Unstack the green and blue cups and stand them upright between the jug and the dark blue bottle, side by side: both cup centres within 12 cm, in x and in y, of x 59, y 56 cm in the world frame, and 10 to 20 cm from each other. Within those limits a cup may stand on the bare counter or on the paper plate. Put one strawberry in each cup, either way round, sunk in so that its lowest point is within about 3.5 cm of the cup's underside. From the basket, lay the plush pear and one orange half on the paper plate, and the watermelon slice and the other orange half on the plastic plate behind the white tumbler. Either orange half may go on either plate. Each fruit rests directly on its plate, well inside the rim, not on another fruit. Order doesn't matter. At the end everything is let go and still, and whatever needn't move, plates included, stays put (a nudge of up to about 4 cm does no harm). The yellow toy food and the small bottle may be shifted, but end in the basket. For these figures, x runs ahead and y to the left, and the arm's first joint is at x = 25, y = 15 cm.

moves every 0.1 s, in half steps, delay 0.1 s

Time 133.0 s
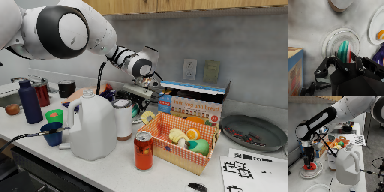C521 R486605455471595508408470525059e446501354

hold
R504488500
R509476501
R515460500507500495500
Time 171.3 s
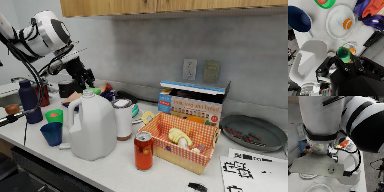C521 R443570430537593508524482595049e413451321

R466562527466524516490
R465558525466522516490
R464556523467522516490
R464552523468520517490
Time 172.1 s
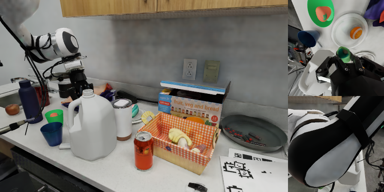C521 R434586432524594474542514590049e414467343

R471550518476516514490
R478536515483512511490
R480534515489510511490
R483528511493506509490
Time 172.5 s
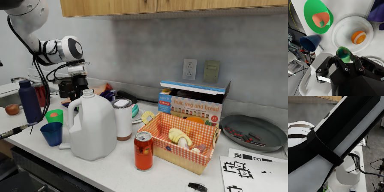C521 R431592434519592465546523586049e414476350

R483526507492506508490
R484518504494506507490
R484516504494506507490
R486516503496506506490
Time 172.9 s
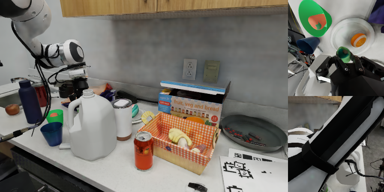C521 R431596434518591464546525585048e415479352

R486518503496506506490
R486520503496506506490
R487522505496506506490
R487518505498506505490
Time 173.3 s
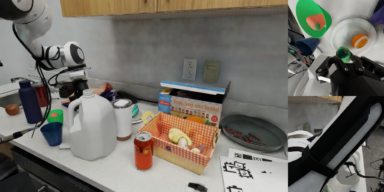C521 R430598434518591463546525585048e415480353

R488512507499506507490
R488508507499506507490
R487504510499506507490
R489504509499506507490
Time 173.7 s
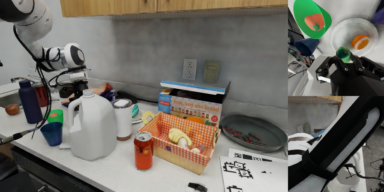C521 R430599434518591462546526585048e415481353

R488504507499506507490
R491504504498504505490
R496504500
hold
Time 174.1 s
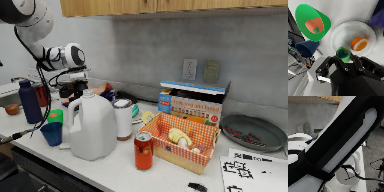C521 R429600435515591462548527584048e415482354

hold
hold
R501496497
hold
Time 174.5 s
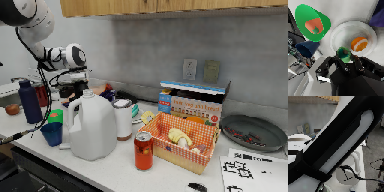C521 R429600435514591461548528583048e415483354

hold
hold
R499498498500500500533
R499498498500500500533
R501498497500500500533
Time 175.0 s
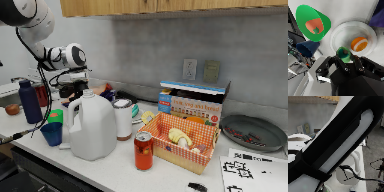C521 R429600435514591461548528583056e415483354

R502498499500500500525
R502498499500500500516
R499498498500500500508
hold
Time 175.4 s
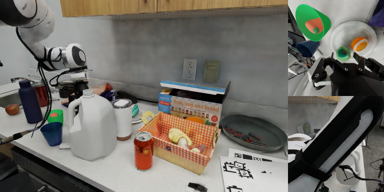C521 R429600435514591461548528583081e415483354

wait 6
R500486504
R498474512
R496452521514490497500
R491436532526480496500
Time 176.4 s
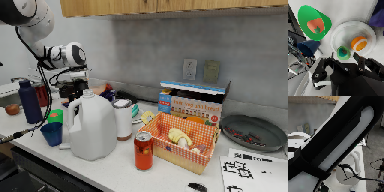C521 R429598435514591462547528583081e415482354

R499426529536474494500
R507424517539470490500
R523426497539468490500
R532432483537468491500
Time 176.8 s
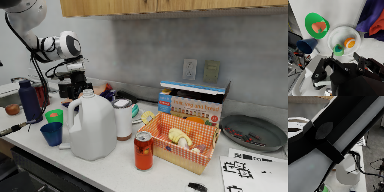C521 R428588442518596478539513591081e414473347

R541434474539468490500
R547432472541466490500
R551428471544466491500
R548424469544464491500
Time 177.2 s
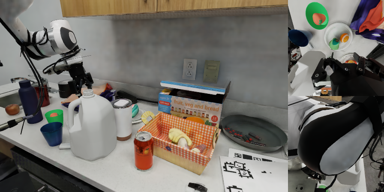C521 R434576443524597504523491597081e415459334

R547424468544464491500
R546424466546462490500
R546432464546462492500
R545438462544462493500
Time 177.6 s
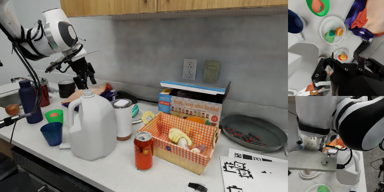C521 R442565442524592530505468595081e416451320

R549446456537464489486
R554450452530464488486
R560456445512468482488
R565462443495470478500
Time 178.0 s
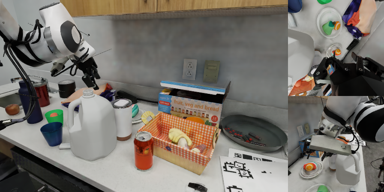C521 R451558437522586546490455589068e417447311

R559468448489476479500
R559476448483478479500
R563488442481478480500
R568494440478478479500
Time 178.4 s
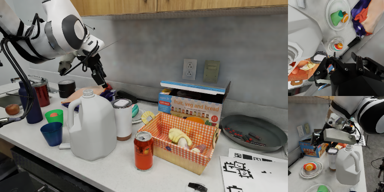C521 R461554429526586544475462589066e417445305

R573498435478478479500
R575498435477478477500
R575498435477478475500
R552498453483484481500
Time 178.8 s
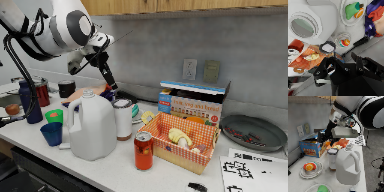C521 R472554420531588537463475590066e417444301

R553498455484484483500
R557498450483482481500
R570498443479478476500
R578502438477478475500
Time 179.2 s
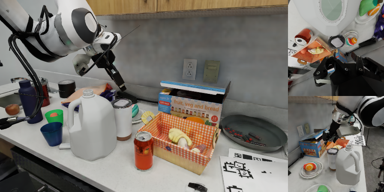C521 R481554413536588532455487588066e418444299

R579504435477476475500
R576506438477478475500
R574512439476478478500
R573518442475478480500
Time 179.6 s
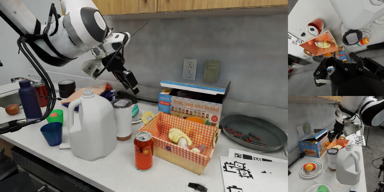C521 R494556402544586524445505583066e419444298

R567520448474478485500
R569528452467480494500
R570536454460482502500
R556530473467486503500
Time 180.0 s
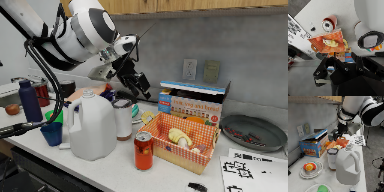C521 R503559393546587517439518577066e421444298

R561532481466488506500
R567540479463488509500
R561534486469490508500
R569542484466490507500
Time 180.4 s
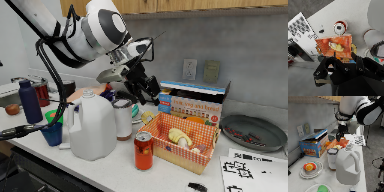C521 R509563386542591503434529570067e424445302

R572548481463488509500
R564542487466490507500
R567546485464490508500
R573550483461490510500
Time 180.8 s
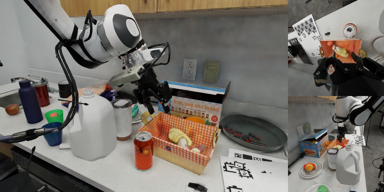C521 R517569380538592488430537561067e429448309

R565544489469490508500
R569546489469490508500
R566544488468490507500
R562540488468492507500
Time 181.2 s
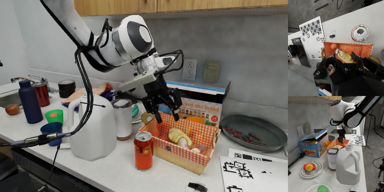C521 R524574375534590474425543551067e434453316

R551532498478494505500
R548528502482494503500
R544524501484494502500
R541520500484494502500
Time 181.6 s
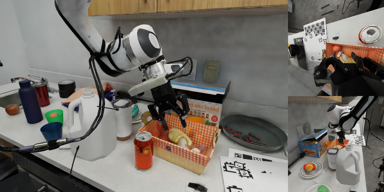C521 R529579372531588463422546543067e439458322

R539518501486494502500
R536516504487496501500
R536516504489496500500
R534516503488496498500
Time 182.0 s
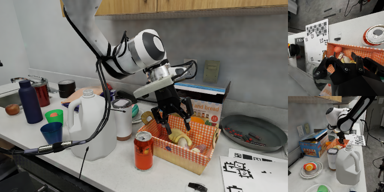C521 R531581370530586459421546540067e441460325

R534516503488496498500
R530512505490496497500
R529508508493496499500
R525504509495496498500
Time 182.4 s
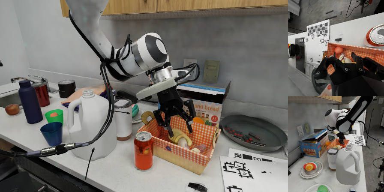C521 R533583369529585456420547537067e443462326

R523502510497496497500
R522502511
R520504511
R518504508
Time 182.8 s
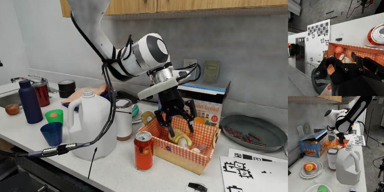C521 R534583369529585455420547537067e443463327

R513504505
R510502503
R505500502
hold
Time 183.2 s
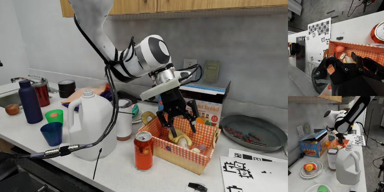C521 R536584370530584455420548535067e444465328

R498496501
R496496500
R495498498
R495498498
R497498497
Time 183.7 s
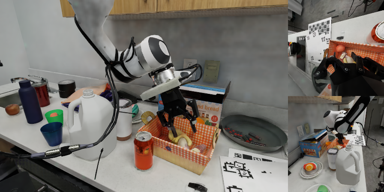C521 R536584371531584455420548535067e444465329

R497498497
R497498497
R497498497
R503512490
R506526482498500501500
R512542476
R515554474
R521562476498498501500
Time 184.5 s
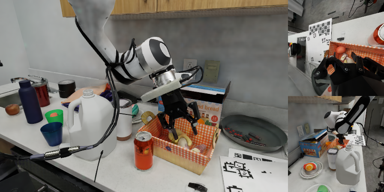C521 R537585368530583453420549534067e445465329

R521564478
R524564479
R525564481502498499500
R523560482
